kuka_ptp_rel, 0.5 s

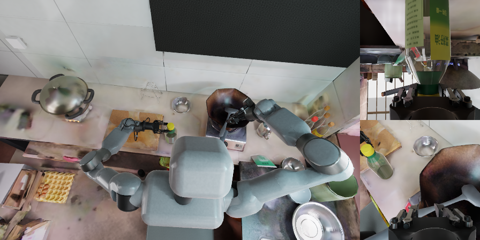R joints 100 47 -151 107 101 -25 -33, 472 -261 324, 27 37 -89, 74 -67 -5, 36. L joints 23 -41 30 -69 127 21 -68, 471 95 172, 4 -98 -17, 100 4 0, 42. Camera -96 8 1368, 47 2 -88, 5 -100 0

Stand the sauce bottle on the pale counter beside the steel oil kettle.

R: PTP_REL {A1 -3.35, A2 0.76, A3 3.23, A4 0.13, A5 -0.50, A6 1.80, A7 -0.24}
R: GRIP(36.3)
L: PTP_REL {A1 0.01, A2 -0.02, A3 0.01, A4 -0.06, A5 0.03, A6 -0.03, A7 0.08}
L: GRIP(0.0)
